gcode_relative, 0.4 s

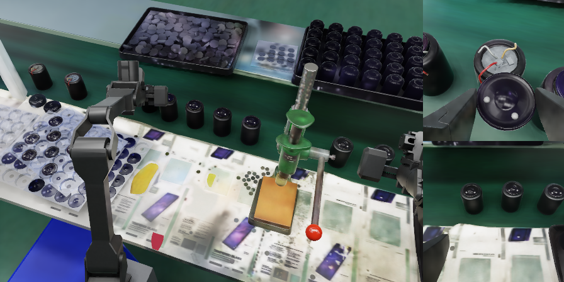R 354 -277 284, 77 1 -64, 2 -100 0, 86. L 548 454 105, 74 23 -63, 29 -96 0, 41. Camera -188 -36 891, 61 21 -77, 32 -95 0

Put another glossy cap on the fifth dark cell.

T2 G91 G1 X51.2 Y17.5 Z-10.0 A0.0 B0.0 C0.0 S36.2
